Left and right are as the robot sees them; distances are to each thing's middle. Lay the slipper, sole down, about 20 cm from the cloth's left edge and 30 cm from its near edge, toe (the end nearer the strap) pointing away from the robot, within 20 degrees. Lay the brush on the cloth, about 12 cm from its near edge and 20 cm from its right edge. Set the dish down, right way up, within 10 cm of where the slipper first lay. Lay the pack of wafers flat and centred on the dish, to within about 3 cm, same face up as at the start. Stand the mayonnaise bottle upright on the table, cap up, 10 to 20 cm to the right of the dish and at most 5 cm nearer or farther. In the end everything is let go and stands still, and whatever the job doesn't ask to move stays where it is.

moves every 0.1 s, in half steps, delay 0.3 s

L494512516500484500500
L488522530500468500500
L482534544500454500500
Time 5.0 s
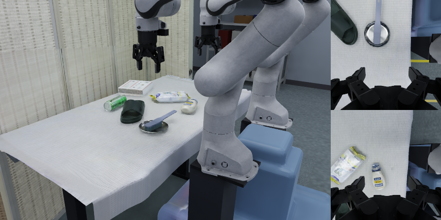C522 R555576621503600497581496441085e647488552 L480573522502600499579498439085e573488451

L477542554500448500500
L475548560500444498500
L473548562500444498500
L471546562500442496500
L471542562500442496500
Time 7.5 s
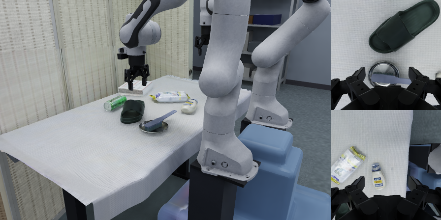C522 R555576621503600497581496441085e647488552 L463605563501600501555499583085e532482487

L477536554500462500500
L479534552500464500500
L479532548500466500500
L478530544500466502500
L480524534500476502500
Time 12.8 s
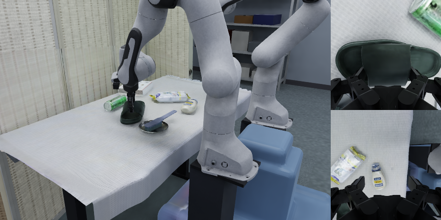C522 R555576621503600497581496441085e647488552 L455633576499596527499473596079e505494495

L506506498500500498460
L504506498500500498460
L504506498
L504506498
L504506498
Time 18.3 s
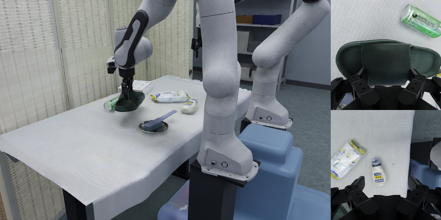C522 R548578613503600498581497442085e645487553 L451616571500598522514478597077e518487490

R433554429498506502500 L480496458502538492490
R431554427498506502500 L478496458502538492490
R431554427498506502500 L478494458504538492490
R429552427498506502500 L478494460504538492490
R427550427498506502500 L478494458504538492490
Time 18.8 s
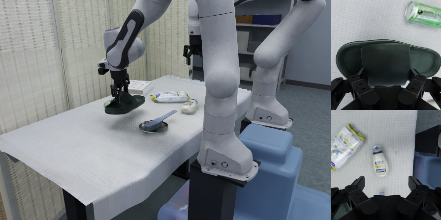C522 R536587600502600499580498440085e638484557 L444616560506598520538480590077e516487487

R425548425498506502500 L480494458502538492490
R423546425498506500500 L480496458502538494490
R423548425496506500500 L478496458502538494490
R421548423496508500500 L478496456502540494490
R421550425496508502500 L476496454500540494490
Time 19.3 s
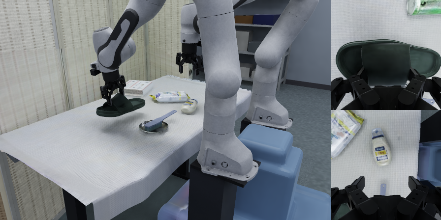C522 R525594587501600501579499438085e629482560 L438616552511598518557479579077e513488485

R421550425496506502500 L475496452500540494490
R423552425496506500500 L475494452500540494490
R423552427 L476494454500540494490
R423552427500504500500 L476494454500540494490
R421552427 L476494454500540494490
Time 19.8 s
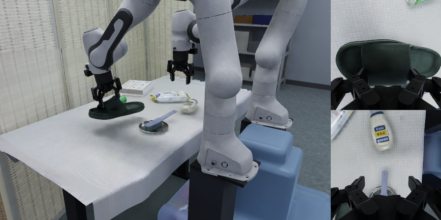C522 R514601575500600499577500436085e616480564 L433616544515598515574479564077e510489483

R421552427500504500500 L476494454500540494490
R421552427498506500500 L474494454500540494490
R421554427498506500500 L474494454500542494490
R421554427 L474494454500540494490
R421556425498504502500 L476492454502540494490
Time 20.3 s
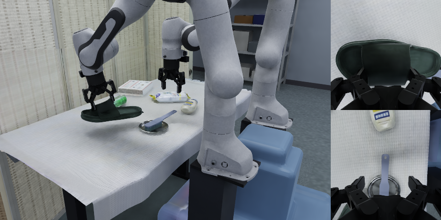C522 R504608563500600500576500435085e603482569 L428616536517598511586480548077e506490482

R419556423 L476492454502540494490
R421556423498506502500 L476492454502540494490
R439544443 L471492446500546494490
R456532466 L467494440500550494490
R470522488 L463498436500554494490
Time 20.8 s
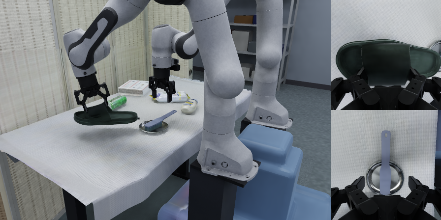C522 R492615551500600500575501434085e588486573 L422616528519598506594480526077e503492480

R480514500 L461502434500556492490
R484510502 L461508436500558492490
R490508498 L461514438502558492490
R494506496 L463520440502558492490
R498504496 L463524440502558492490
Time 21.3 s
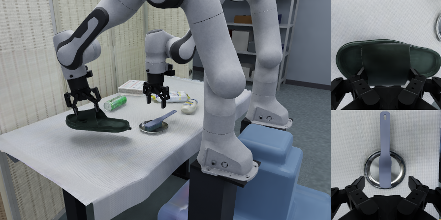C522 R487619546500600499573500432085e580490575 L414617516520598498598480496077e499495478

L463528440500556492490
L463528442500556494490
L470538456502544494490
L478546470502532494490
L488542486504520496490
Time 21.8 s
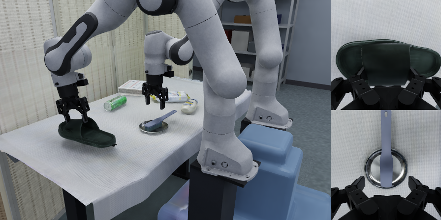C522 R486620545499600500573500432085e578490575 L406624503519598490589478460077e492500475

L492534496504512498490
L494520502504506498490
L494508502
L496502500
L496500500
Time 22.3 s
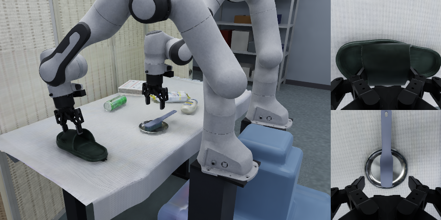C522 R486620545499600500573500432085e578490575 L404633499520597487583477449077e487504474

L496500502502504500514
L496500502502504500508
L496500502502504500508
L496500500
L498496500
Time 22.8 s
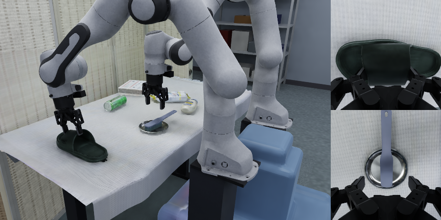C522 R486620545499600500573500432085e578490575 L404633499520597487583477449080e487505474

L498496500
hold
hold
hold
hold
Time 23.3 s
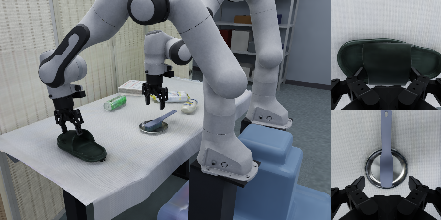C522 R486620545499600500573500432085e578490575 L403633499519597488582477447085e486505474

L504498502
L502484504
L498470506
L496452506
L496442506
L498438506
L502442506
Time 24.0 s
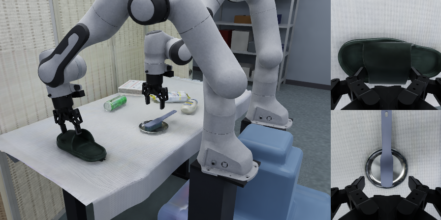C522 R485620545499600500573501432085e579490575 L402632500519597488582478447085e486505474

L508452506
L510460506
L512466508502496496500
L512470508502496496500
L512470508502496496500
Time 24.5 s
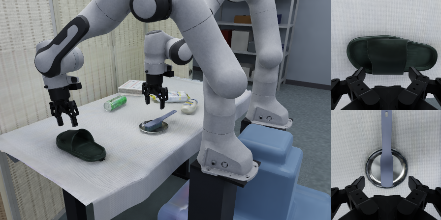C522 R485620546499600500573501432085e579490575 L399623500517598486582478447085e488503474

L512468508502498494500
L514474508502498494500
L514478508504498496500
L516484508
L516486508
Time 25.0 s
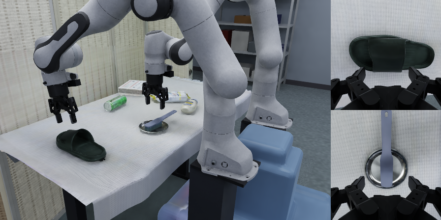C522 R486620546499600500573500432085e579490575 L399620500518597486582478447085e489502474

L516486506
L516486506
L514488504
L512492502
L510496500
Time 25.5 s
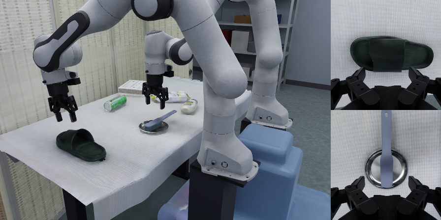C522 R486620546499600500573500432085e579490575 L399619501518598488582478447085e489502474

L508500500
L506504500
L504504500
hold
hold
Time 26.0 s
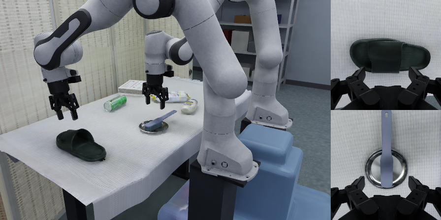C522 R486620546499600500573501432085e579490575 L400618501519597488582477447085e490501474

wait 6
L496502498
R502524502500500500475 L496500498
R506550506500500500475
R506572508500500500478
R504590510500500500487
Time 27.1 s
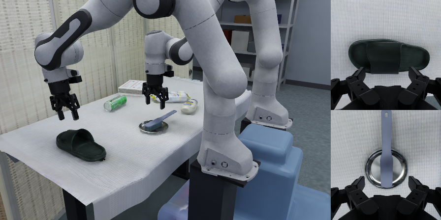C522 R486620546499600500573500432083e578491575 L401618501520597488582477447085e490501475

R498598508
R492598504
R488582498
R486566494
R484546494
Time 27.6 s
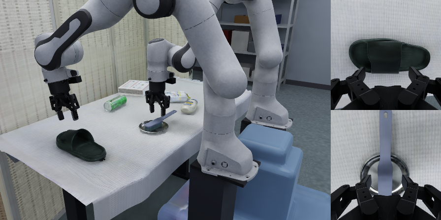C522 R489631548500600499574500433060e574493576 L401618501519597488582477447085e490501475

R482534494
R480522496
R480518496
R480516498502504502460
R480516498502504502460
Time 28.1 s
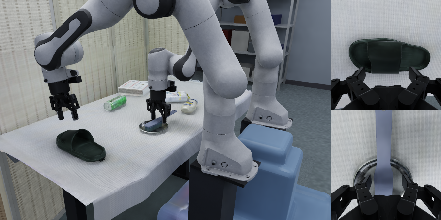C522 R490639547500600499574499433060e569497577 L401618501519597488582477447085e490501475

R480516498502502502460
R480516498502502502460
R482514496502502502460
R488514496502502500465
R494514496500502500465
